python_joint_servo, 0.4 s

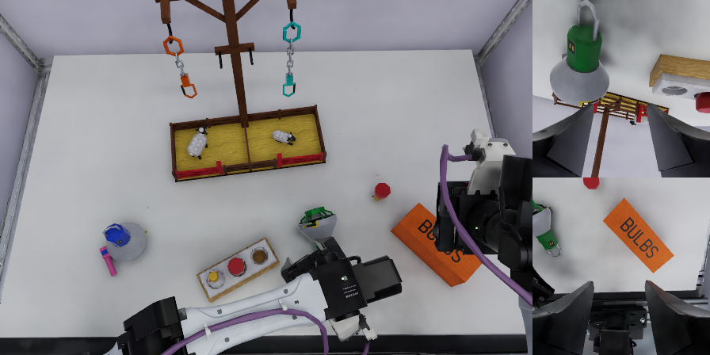R joints -5 68 79 -72 -2 -4, 236 -324 251, 49 -1 -87, -1 -100 1, 58. L joints -73 132 117 -70 -19 75, 225 -98 94, 34 4 -94, -53 84 -16, 60. Camera 68 -35 899, 37 2 -93, 0 -100 -2
right.servo_j([-0.096, 1.182, 1.386, -1.264, -0.033, -0.076])
right.gripper.move(0.058)
left.servo_j([-1.271, 2.311, 2.035, -1.219, -0.334, 1.303])
left.gripper.move(0.060)

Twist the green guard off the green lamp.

right.servo_j([-0.096, 1.182, 1.386, -1.266, -0.048, -0.081])
left.servo_j([-1.311, 2.456, 2.171, -1.193, -0.380, 1.598])
left.gripper.move(0.061)
